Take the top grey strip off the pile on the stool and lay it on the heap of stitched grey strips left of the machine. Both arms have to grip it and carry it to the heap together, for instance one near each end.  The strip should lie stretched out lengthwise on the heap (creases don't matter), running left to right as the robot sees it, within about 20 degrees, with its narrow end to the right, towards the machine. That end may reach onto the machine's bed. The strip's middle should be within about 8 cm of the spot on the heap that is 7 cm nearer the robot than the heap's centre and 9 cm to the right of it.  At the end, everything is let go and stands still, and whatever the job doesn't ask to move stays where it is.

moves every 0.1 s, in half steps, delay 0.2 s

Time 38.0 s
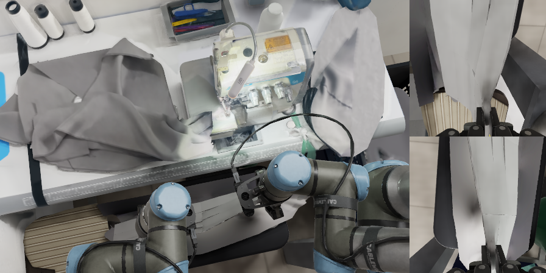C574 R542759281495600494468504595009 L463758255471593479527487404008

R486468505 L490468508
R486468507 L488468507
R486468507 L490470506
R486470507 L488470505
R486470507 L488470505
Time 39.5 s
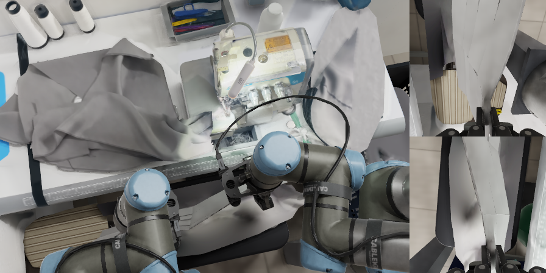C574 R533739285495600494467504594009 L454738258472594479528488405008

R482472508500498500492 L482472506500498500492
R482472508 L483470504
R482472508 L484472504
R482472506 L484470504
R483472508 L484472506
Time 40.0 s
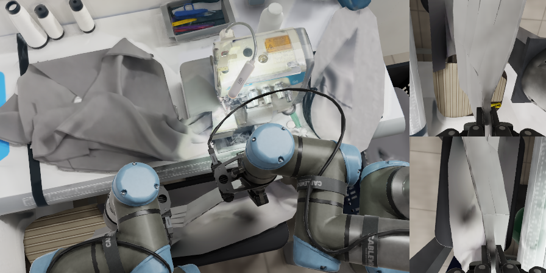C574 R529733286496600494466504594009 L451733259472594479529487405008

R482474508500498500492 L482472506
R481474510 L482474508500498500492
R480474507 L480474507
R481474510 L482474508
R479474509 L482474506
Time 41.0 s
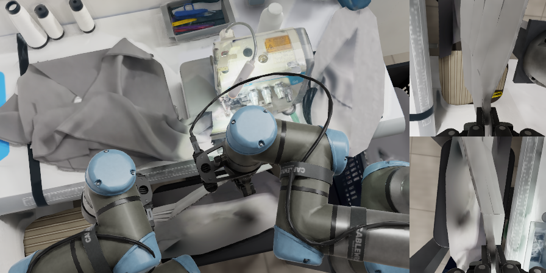C574 R520721290496600494465504594009 L443721262472594479531487406008

R479476511500498500492 L479476509500498498492
R481476512 L479478509
R479476511 L482478508
R478476513 L482478508
R479478511500498498492 L481478510
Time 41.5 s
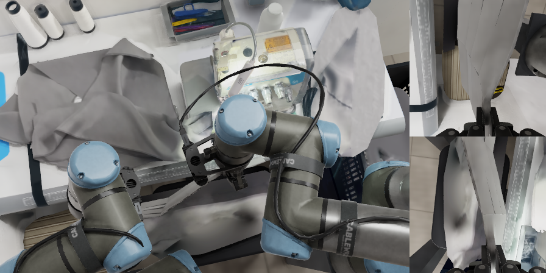C574 R516716292496600494464504593009 L438716264473594478532487406008

R480478514 L479480511500498500492
R480480515 L481482512
R479480517 L479482511
R478480515 L480482514
R478480515500498498492 L478480513502498499492
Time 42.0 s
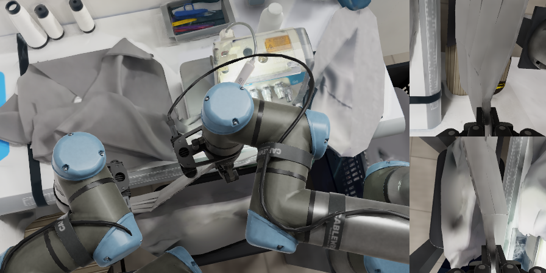C574 R511711296497600494463504593009 L434712266474594478533487406008

R477480517 L480482514
R479480517 L480482514
R480480515 L480482515
R479482517 L480482515
R479484519500498498492 L479486517500498500492
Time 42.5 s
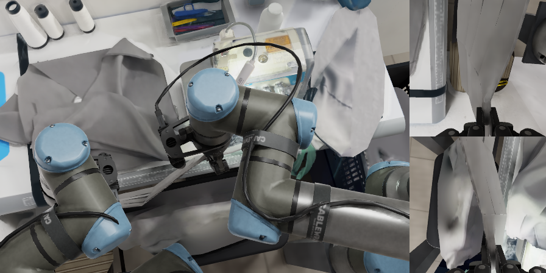C574 R506707299498600494463504593009 L429708269475594479533488406008

R480484522 L479486517
R479484519 L479486519
R478484521 L479486517500500498492
R478484521500498498492 L481486520
R480484522 L481486518
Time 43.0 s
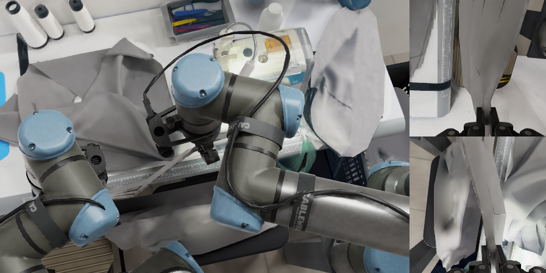C574 R502703303499600495462505592009 L425705272475594478534488407008

R481484520 L481486518500498500492
R480486522 L481488520
R482488524 L480490522502498499492
R481490526502498499492 L482492524
R482490524 L482492524
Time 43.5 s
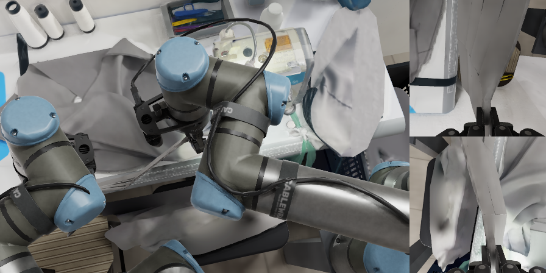C574 R496700308500600495461505592009 L420703276476595478535487407008

R482490524 L482492524
R481490526 L482490524500498498492
R481488526 L482490524
R482488524500498498492 L484492523
R483490525 L486494523
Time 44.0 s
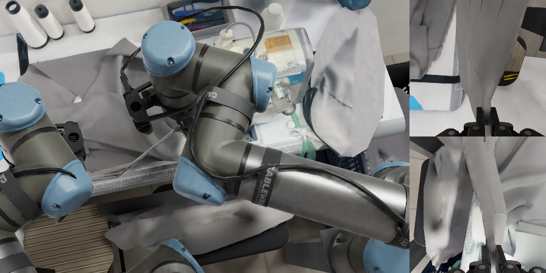C574 R492698314500600496460504592009 L416701282478595479535488407008

R485494527 L485494527
R484494529 L484496529
R484494529 L484496529
R484494529 L487496528500498498492
R484494529500500498492 L487494528
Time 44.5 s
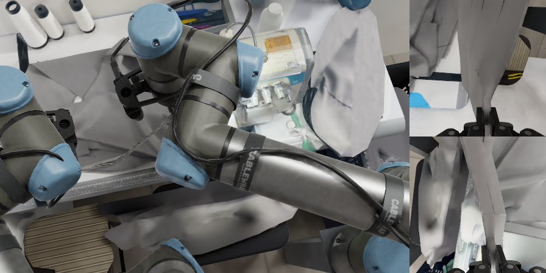C574 R488696320501600496460504591009 L413700287478595479536488407008

R484494529 L487496528
R484494529 L485496527
R486496530 L486498530
R488496530500498498492 L488498530
R490498531 L490500532502500499492
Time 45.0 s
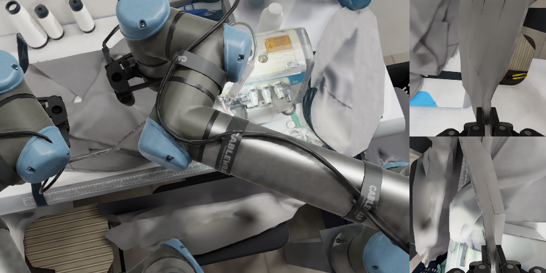C574 R485695327502600496460504591009 L409700293479595479536487408008

R488498530 L490500532
R488498530 L490500532
R488498532 L488498532
R490498532 L488498532
R488498530500500498492 L488500530
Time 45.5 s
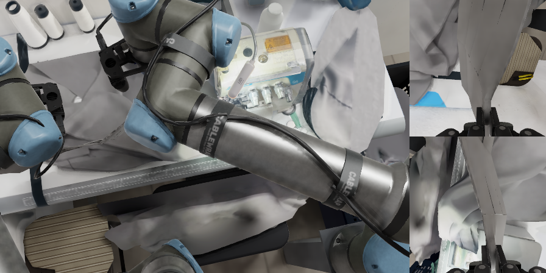C574 R482694333503600496459505591009 L407700300480596479536488408008

R490500531 L490502531
R490500531 L492502533
R492502533 L493502535500500498492
R492500531 L494502533
R492502531 L494502533
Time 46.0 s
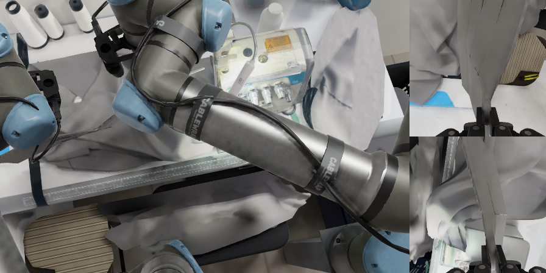C574 R480694340503600496459505591009 L404701307480596479536488408008

R492500531502500499492 L494502532
R492502533 L494502533
R492502531 L492502533
R494502532 L494502533
R494502532 L494504533502500499492
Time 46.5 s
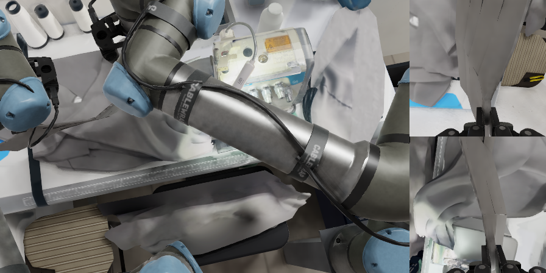C574 R478695348504600497459504591009 L403701314481596479536487408008

R496504534 L496504534
R494504532 L496504534
R494504532 L496504534
R494504532500500498492 L496504534
R496504532 L496504534
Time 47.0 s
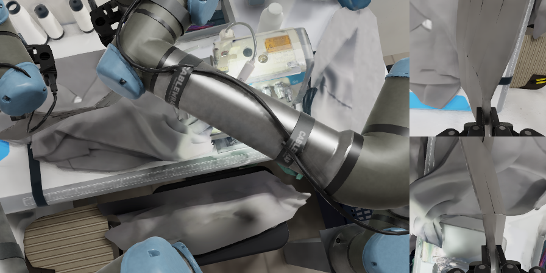C574 R477695355504600497459504591009 L401703321482596480536488408008

R495504530 L496504534
R497502520 L497502522
R498502518 L497502520
R497502520 L499502520
R496504524 L498504526
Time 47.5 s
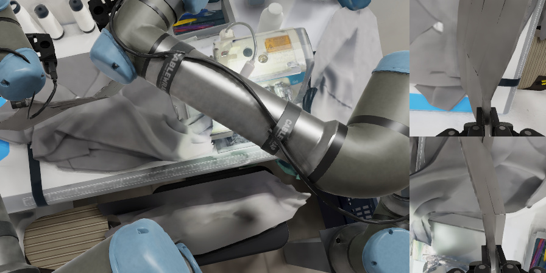C574 R476696361505600498459504591009 L400704328482596480536488408008

R497504522 L498502522
R498504518 L497502520
R498504516 L499502518
R499504514 L500502516
R499502514 L500502516
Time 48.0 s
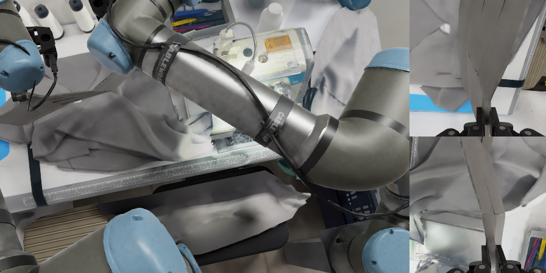C574 R475697365505600498459504591009 L400704332482596480536488408008

R499502514 L499502514
R499502512 L499502512
R499502510 L499500512
R500500508 L501500513
R500500508 L501500511
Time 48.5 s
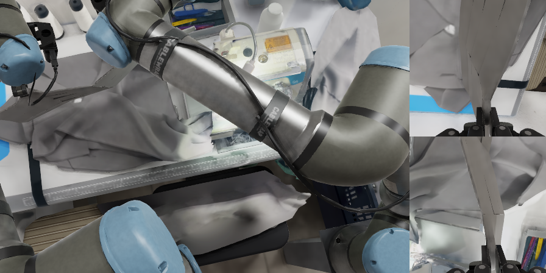C574 R475698368505600498459504591009 L399705335482596480536488408008

R498502508 L502500509
R498502508 L500500508
R499502506 L500500506
R500500506 L500500506
R500500506 L500500506
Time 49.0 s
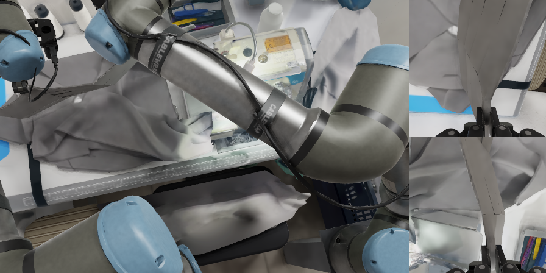C574 R474698370505600498459504591009 L399705337482596480536488408008

R500500506 L500500508
R499502506 L500500506
R499502506 L500500506
R499500506 L502502507
R500500506 L502500509
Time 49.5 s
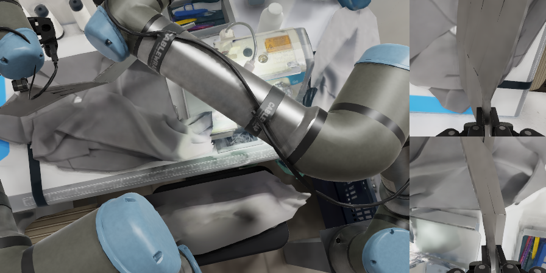C574 R474698371505600498459504591009 L399706338482596480536488408008

R499500506 L500500508
R500502506 L500500506
L501500504
hold
hold
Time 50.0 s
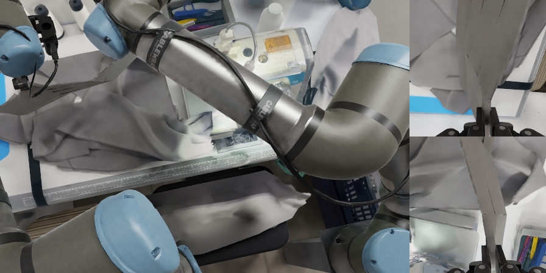C574 R474698372505600498459504591009 L399706339482596480536488408008

hold
hold
hold
hold
hold
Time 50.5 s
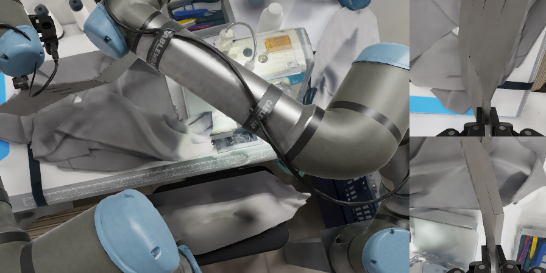C574 R474698373505600498459504591009 L399706339482596480536488408008

hold
hold
hold
hold
hold
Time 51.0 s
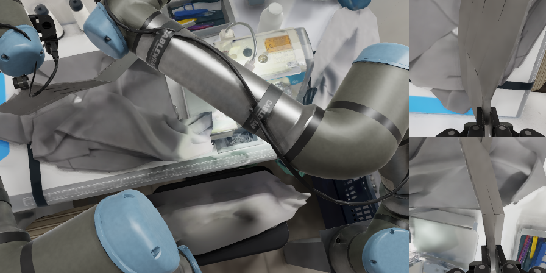C574 R474698373505600498459504591009 L399706339482596480536488408008

hold
hold
hold
hold
hold
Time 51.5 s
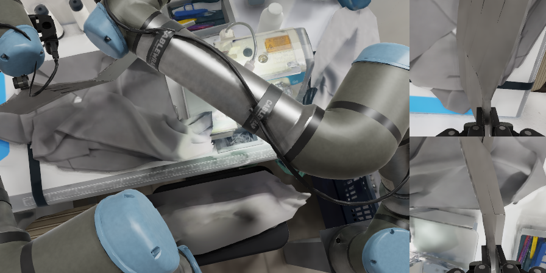C574 R474698373505600498459504591009 L399706339482596480536488408008

hold
hold
hold
hold
hold
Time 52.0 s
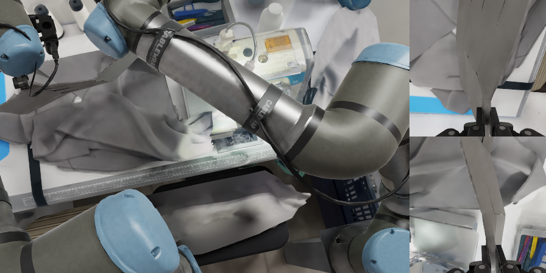C574 R474698373505600498459504591009 L399706339482596480536488408008

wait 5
R502508492 L504510493500500498492
R506516485500500498492 L505520487
R508520477 L507526481
R508516477500502498492 L507524481500502498492
R508516475 L507524479
R508518477 L507524479
R504512483 L504518484
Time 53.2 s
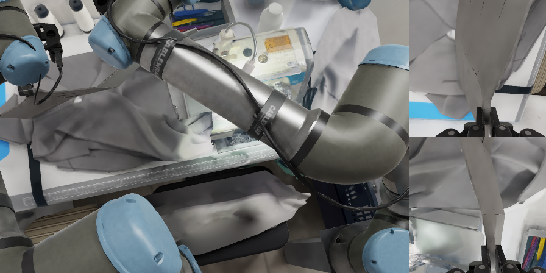C574 R476703369506600497460505591009 L400711337483597481535488407008

R504510483502498499492 L503518486502504500492
R505512479 L504520484502506500492
R507516473503496497492 L505524481502508500492
R506514475501498496492 L505524481502508500492
R506514475501496494492 L503524480502508500492
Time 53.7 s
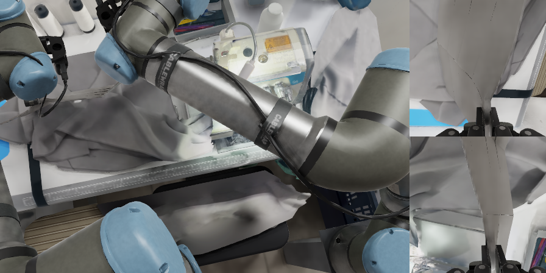C574 R477707365508600498459505591009 L402716333483597482533488406008

R506514475 L505524481502508499492
R507516473503496497492 L505524481502506499492
R504514474503498497492 L505524481502506500492
R506514475 L503524480
R506514475503500497492 L503526480500506500492
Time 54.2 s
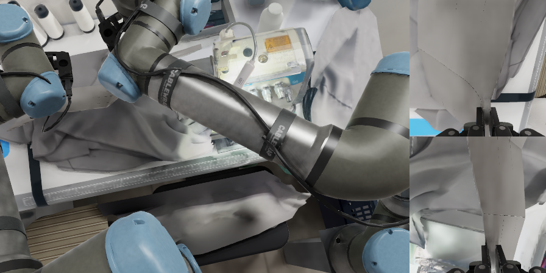C574 R479711359512599500457505590009 L403722329482597484527489404008

R506514475503500497492 L503526480
R503512478503500495492 L504522483502506500492
R503512478 L502520482
R504514476501500496492 L502522482502504500492
R504516474501500496492 L503526480
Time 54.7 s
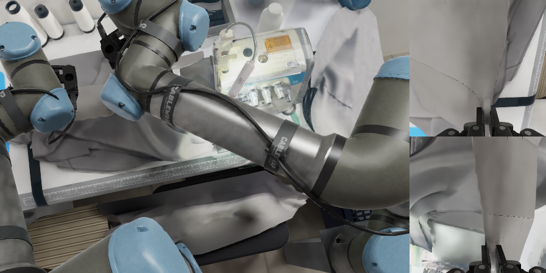C574 R480715354515599502457505590009 L404727325481597485523490403008

R504516474 L504526483500504500492
R506516475503500497492 L505526481
R505512481 L501518486502504500492
R502512482503500497492 L501518486
R503514480501500496492 L501520486
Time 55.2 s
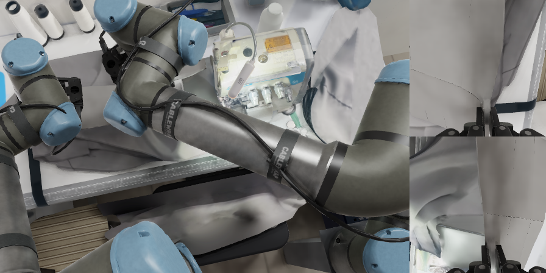C574 R482719349518598502457506590009 L405733321481597486521490403008

R504518476 L503526480500502502492
R504518476501502496492 L503526480
R503514480 L502522484500504502492
R502516482503500497492 L503522486
R504518483 L501522486
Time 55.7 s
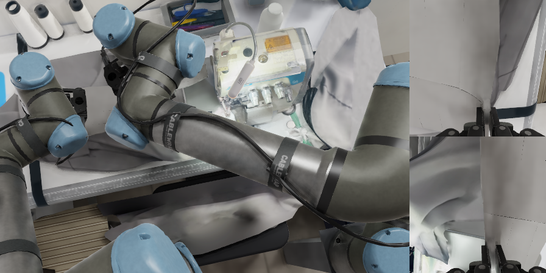C574 R483722345521598503458506590009 L406738318480597487519491402008

R502518482503500497492 L502522484
R502514484 L501522486500502502492
R501514486 L501520488
R501514488 L501518488
R501512490500500498492 L501516490
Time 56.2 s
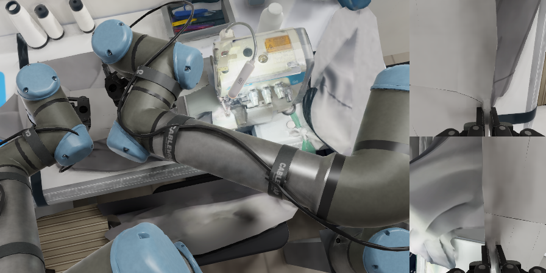C574 R483727341524597505459506591009 L407743315479597487517491402008

R501510490 L501516490
R502510492 L500514492
R502512492 L502512492500500502492
R500510492 L500510492
R500510492 L500510492
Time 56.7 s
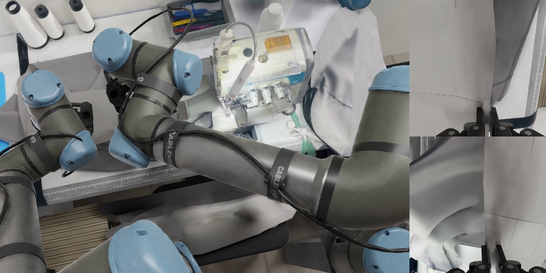C574 R484730339525597505459506591009 L407746313479597487517491402008

R500506494 L501510494
R501506496500500498492 L501510496
R499504496 L501508496
R501506496 L499508496
R499506496 L499506496
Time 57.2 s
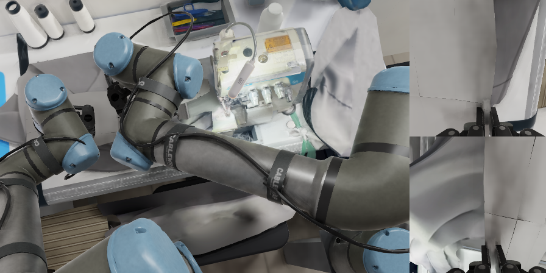C574 R484732338526597505459506591009 L407748312478597487517491402008

R499506496 L499506496
R499506496 L501506496
R499506496 L501508496
R501508496 L499508496
R499506496 L499506496
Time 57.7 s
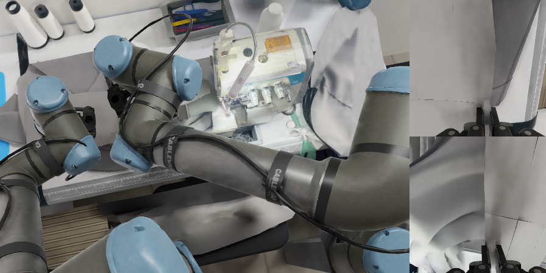C574 R484733338526596505459506591009 L407750312478597487517491402008

R501506496 L499506496
R499506496 L501506496
R499508496 L501506496500500502492
R499506496 L499506496
R501506496 L501506496
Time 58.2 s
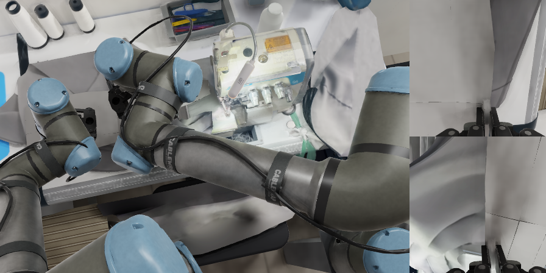C574 R484734337526596505459506591009 L407751311478597487517491402008

R501504496 L501504496
R499502496
hold
hold
hold
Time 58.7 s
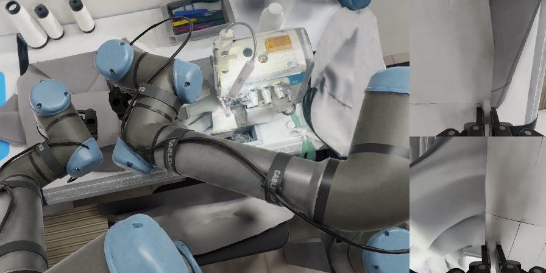C574 R484735337526596505459506591009 L408752311477597487517491402008

hold
hold
R500492500500500500540 L498492500502500500540
R500484500500500500540 L498486500502500500540
R500478500500500500540 L500482500500500500540
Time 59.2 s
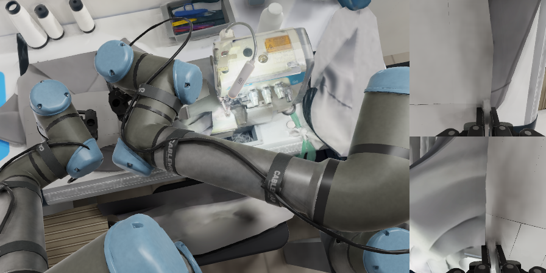C574 R484735337526596505459506591009 L408752311477596487517491402008

R500478500500500500540 L502482500498500500540
R500474500500500500540 L500474502500500500540
R500470500500500500540 L500468500502500500540
R498466500502500500530 L500464500500500500527
R499466498500500500517 L500466500500500500515
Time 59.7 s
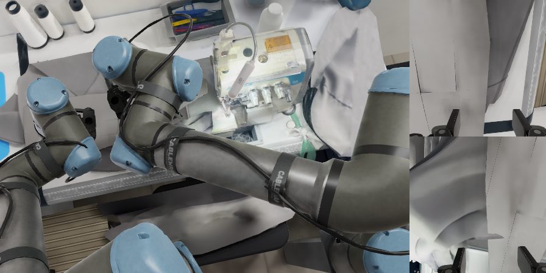C574 R484730336526596505459507591065 L408747310477596487517491402067

R500464498 L500466500
R500474500 L500476500
R500474500 L500474500
R500472500 L500472500
R500466498 L500466498
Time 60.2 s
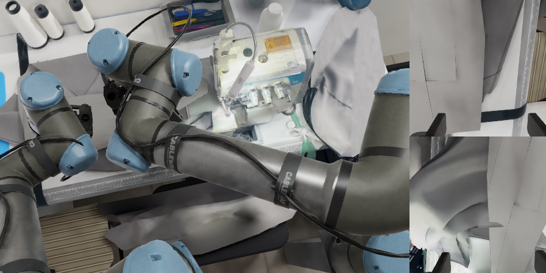C574 R484724336526596505459507591087 L408741310477596487517491402087

R500466498 L500466498
R501466496 L500466498
R500472498 L500472500
R501472496 L499474498
R501470496 L499472496
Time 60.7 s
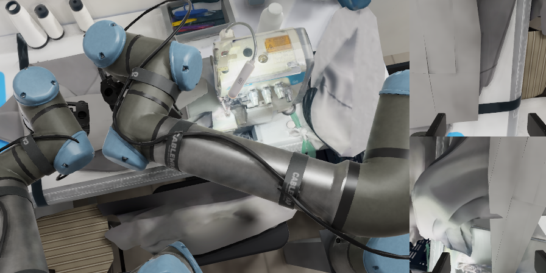C574 R485717335526596505459507591087 L408734309477596487517491402087

R501466494 L501466496
R499466496 L501466496
R500466494 L501466496
R500466494 L501466496
R501466494 L501466496
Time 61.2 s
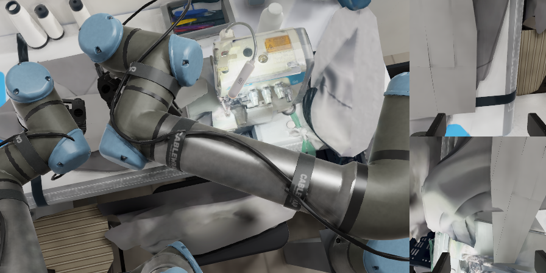C574 R485711334526596505459507591087 L408728308477596487517491402087

R500478498 L500478498
R500478498 L500478498
R501474496 L501474496
R501464494 L501464494
R501466494 L500466494
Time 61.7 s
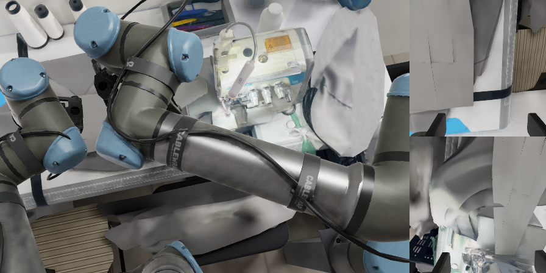C574 R485704333526596505459507591087 L408721307477596487517491402087

R501466494 L499466496
R501466494 L501466496
R501466494 L501466496
R501478496 L501478496
R499490498 L500490500
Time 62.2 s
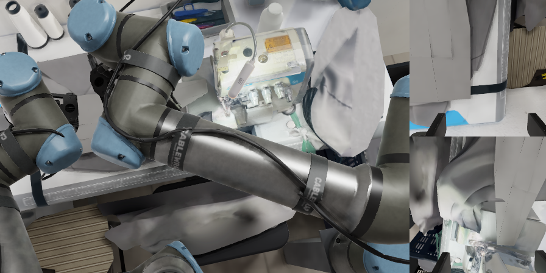C574 R485697332526596505459507591087 L408714306477596487517491402087

hold
hold
hold
hold
hold
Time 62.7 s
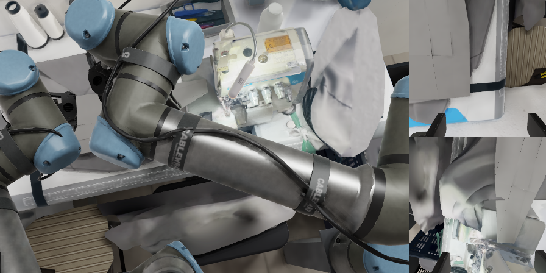C574 R485695332526596505459506591087 L408712306477596487517491402087

hold
hold
hold
hold
hold
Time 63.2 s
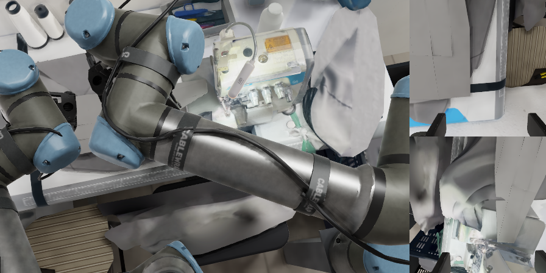C574 R485695332526596505459506591087 L408712306477597487517491402087

hold
hold
hold
hold
hold
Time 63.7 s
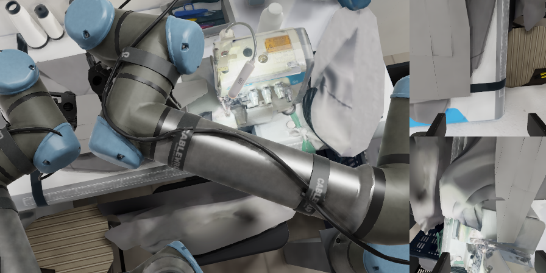C574 R485695332526596505459506591087 L408712306477597487517491402087

done
